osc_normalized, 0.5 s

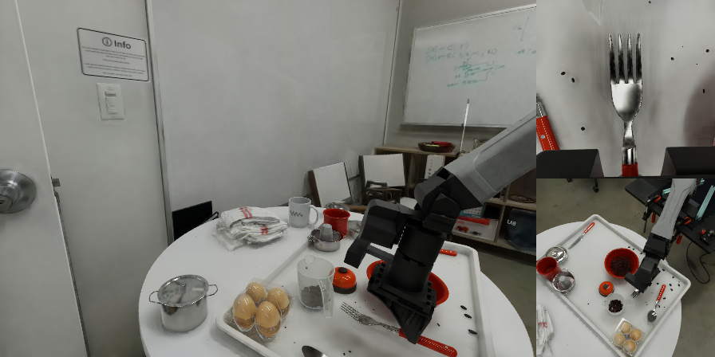R 388 156 47, 17 6 -98, 12 -99 -4, 11. Camera 347 613 424, 61 -75 -25, -77 -64 1

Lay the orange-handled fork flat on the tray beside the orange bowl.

[-0.023, -0.011, -0.104, -0.011, 0.026, 0.003, 1.00]
